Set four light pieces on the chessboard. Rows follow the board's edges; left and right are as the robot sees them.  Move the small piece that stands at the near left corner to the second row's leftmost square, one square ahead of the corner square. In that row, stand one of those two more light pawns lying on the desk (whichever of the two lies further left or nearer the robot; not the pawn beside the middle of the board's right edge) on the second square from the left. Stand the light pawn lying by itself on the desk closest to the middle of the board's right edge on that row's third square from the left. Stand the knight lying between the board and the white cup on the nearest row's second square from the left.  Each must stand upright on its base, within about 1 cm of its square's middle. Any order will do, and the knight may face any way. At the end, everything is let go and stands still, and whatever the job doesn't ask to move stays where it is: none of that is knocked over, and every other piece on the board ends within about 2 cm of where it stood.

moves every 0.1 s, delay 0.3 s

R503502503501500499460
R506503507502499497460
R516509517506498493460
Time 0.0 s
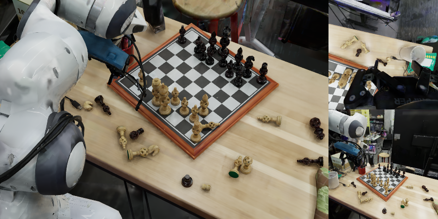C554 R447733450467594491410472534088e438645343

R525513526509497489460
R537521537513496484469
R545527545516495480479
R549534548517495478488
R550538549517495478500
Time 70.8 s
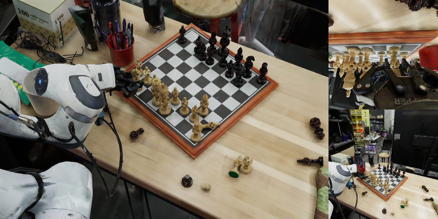C554 R473771480563560550437500578042e380677373

R477464475498501502500
R479469474497501503500
R483477475496501504500
R489489479496501504500
R494497482496501503500
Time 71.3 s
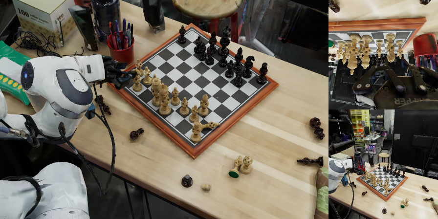C554 R468756478564556553437499577042e380673360

R498504486496502502500
R500507488496502502500
R500509489496502502500
R500509490497501502500
R500509490497501502500
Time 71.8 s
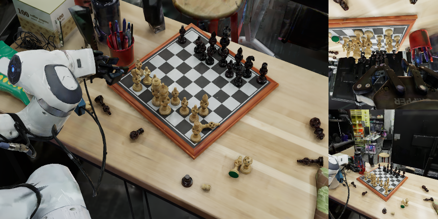C554 R464749474563557553436499577042e384668347

R500509491497501502500
R500508492497501502500
R499505495
R499503497
hold
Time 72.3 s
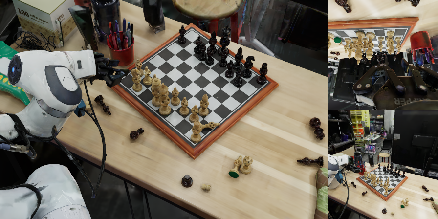C554 R464750473563559551437500578042e384668347

hold
hold
R501498501
R501498501
hold
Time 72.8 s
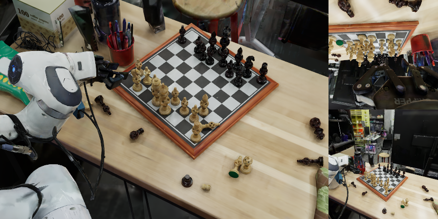C554 R464751472562561550437500578042e386666346

hold
hold
hold
hold
hold
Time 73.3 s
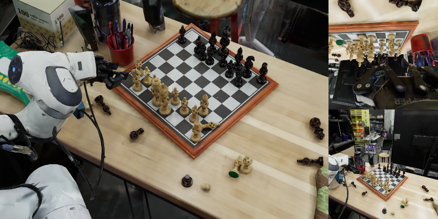C554 R464751472562561550437500578042e386666346

hold
hold
hold
hold
hold
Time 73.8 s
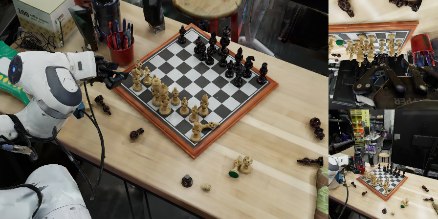C554 R464751472562561550437500578042e386666346

done
